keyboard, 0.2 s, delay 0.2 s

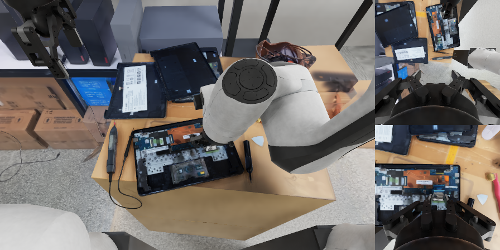R 67 514 289, -5 97 25, 97 -1 23, 32. L -224 255 326, 1 100 0, 2 0 -100, 85. Camera 559, 0 83 56, 100 0 0

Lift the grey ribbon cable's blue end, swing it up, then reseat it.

R> a1 f1 w3 k6 l2 x32
